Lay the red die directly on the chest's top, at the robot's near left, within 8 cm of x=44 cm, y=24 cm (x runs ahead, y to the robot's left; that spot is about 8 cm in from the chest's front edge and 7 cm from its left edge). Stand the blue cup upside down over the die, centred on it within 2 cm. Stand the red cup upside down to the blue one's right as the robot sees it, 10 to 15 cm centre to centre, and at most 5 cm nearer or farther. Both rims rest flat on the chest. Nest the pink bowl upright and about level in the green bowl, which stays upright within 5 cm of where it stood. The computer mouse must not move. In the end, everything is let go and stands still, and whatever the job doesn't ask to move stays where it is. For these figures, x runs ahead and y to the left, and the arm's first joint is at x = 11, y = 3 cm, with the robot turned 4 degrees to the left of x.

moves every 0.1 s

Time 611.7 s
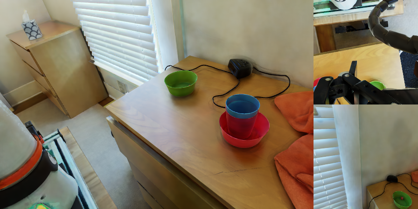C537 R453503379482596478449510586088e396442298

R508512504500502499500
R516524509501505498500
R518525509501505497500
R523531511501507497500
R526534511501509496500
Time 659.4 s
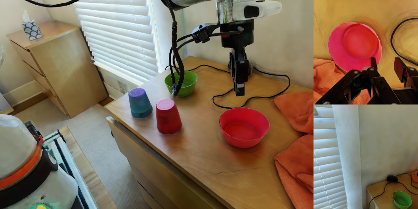C537 R539586361501596473515527595034e459451323

R503498502499497506500
R501497502499498506500
R498496502499499505500
R496495502499499504500
R494494502499499504500
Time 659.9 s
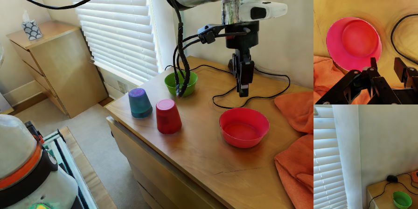C537 R541587361500596473513527595034e461453323

R494493502499499504500
R494493502499500504500
R495494503499500503500
R496495503
R496497503
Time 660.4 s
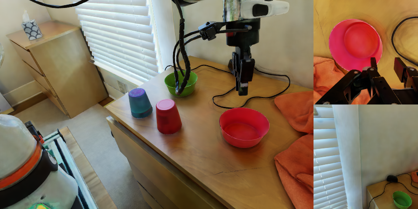C537 R540585361497596472512528595034e461453323

R497499502
R498499501
hold
hold
hold
R500507497500500500495
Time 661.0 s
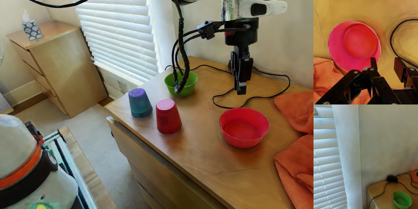C537 R539585362496596472511528595034e461453323

R500515495500500500495
R499526492500500500494
R499537489
R501539489
R502538490
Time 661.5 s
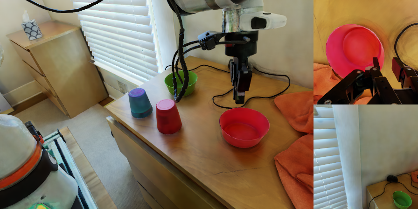C537 R538593359494596472511529595028e464455323

R503530493500500497500
R503522495500500496500
R503514498500500496500
R503509499500500496500
R503506499500500497500
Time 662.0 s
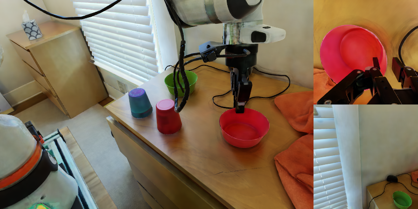C537 R538598358494596472511529595028e467457324

R503506499500500497500
R503506499500500497500
R503506499500500497500
R502506499500500497472
R500505499500500498472
R500503499500500499474
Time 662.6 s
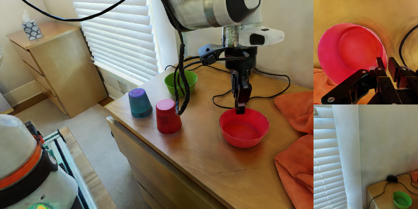C537 R539599357497596472511528595011e467458324

R500500500500500500484
R501499500500500500493
hold
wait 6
R501481500
R500464500
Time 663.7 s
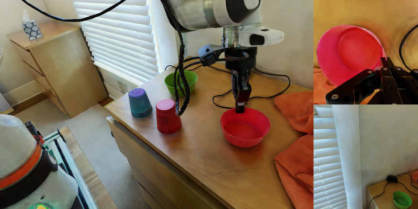C537 R539599357497596472512528595003e466457324

R499449500
R495438499
R493451499
R491468499
R490486498500499503497
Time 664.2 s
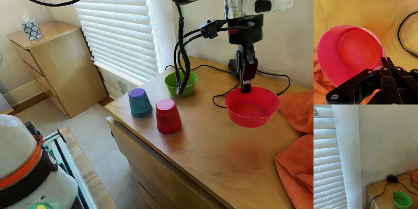C537 R542582358500596472513528595003e458451323

R489498498501500504497
R488501498501500504497
R491500498501500503497
R495499498
R498497498
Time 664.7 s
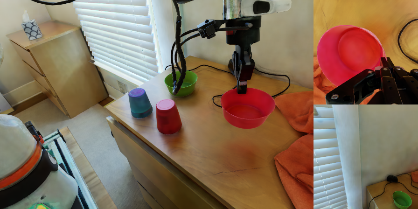C537 R539583358497596472512528595003e458451322

R499497499
R500497499
R500498500
hold
hold
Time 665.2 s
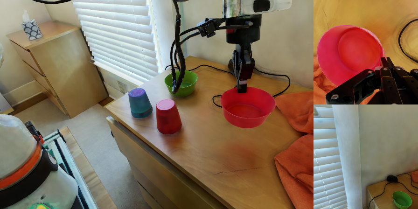C537 R539582357497596472512528595003e457450322

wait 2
R493499513
R486498527
R486497527
R483496533
R481495536
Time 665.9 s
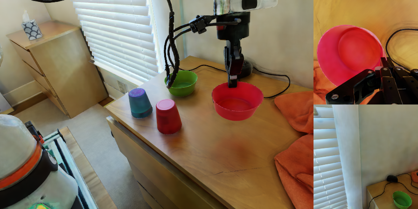C537 R534582365496596473510527596003e456450324

R479495541
R485496533
R485496534
R486496536
R484496542
